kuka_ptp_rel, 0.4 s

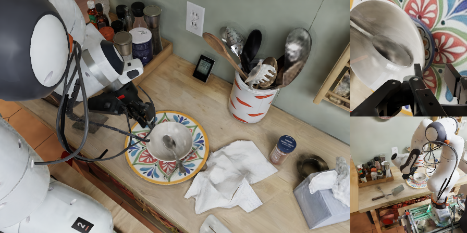R joints 14 -3 14 -152 -40 132 53, 360 91 66, 7 -50 -86, -9 86 -51, 33. Camera 15 -271 821, 46 34 -82, 60 -80 1

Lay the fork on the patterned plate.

PTP_REL {A1 3.33, A2 -1.07, A3 0.92, A4 1.76, A5 8.43, A6 1.81, A7 -5.59}
GRIP(50.0)
